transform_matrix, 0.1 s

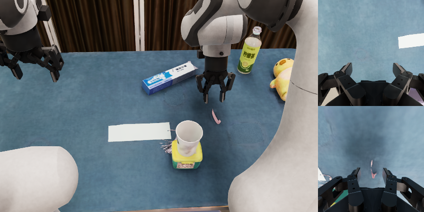R 462 -208 61, -43 -6 -90, 14 -99 0, 47. L 321 300 275, 1 3 -100, -4 -100 -3, 85. Camera -171 -2 747, 65 -1 -76, 1 -100 3
right matrix: 0.894 0.144 -0.425 0.462 0.130 -0.990 -0.062 -0.208 -0.430 0.000 -0.903 0.061; gripper: 0.047
left matrix: 0.999 -0.043 0.010 0.321 -0.043 -0.999 0.025 0.300 0.009 -0.026 -1.000 0.275; gripper: 0.085

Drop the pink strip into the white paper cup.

right matrix: 0.894 0.148 -0.423 0.461 0.136 -0.989 -0.061 -0.208 -0.427 -0.003 -0.904 0.063
left matrix: 0.997 -0.071 -0.007 0.320 -0.071 -0.997 0.004 0.305 -0.007 -0.004 -1.000 0.282
